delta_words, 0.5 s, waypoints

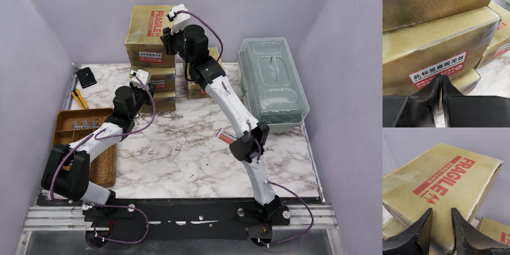R -85 589 666, -57 0 82, 82 -2 57, 25. L -153 773 583, 39 12 91, 92 0 -39, 0. Camera 982, 1 89 46, 100 -1 0

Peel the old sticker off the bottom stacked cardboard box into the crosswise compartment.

R down 11 away 3 tipnear 1 tipright 1 open 1 L left 9 down 8 near 26 tipnear 1
